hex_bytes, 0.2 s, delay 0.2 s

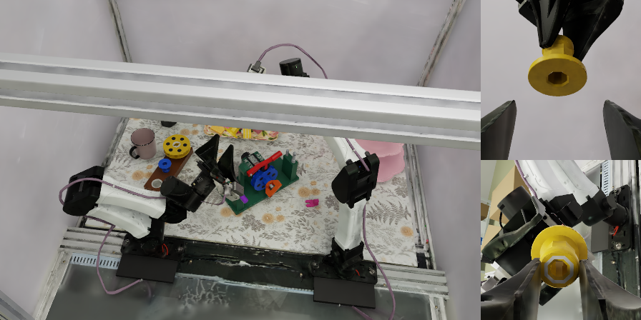R -4 853 809, -97 18 -18, 1 74 67, 27. L -46 891 759, 63 -52 58, 56 82 12, 62. Camera 1262, 0 78 62, 100 0 0

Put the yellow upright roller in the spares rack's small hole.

8077F2802800800800FFF80080080080080080046E
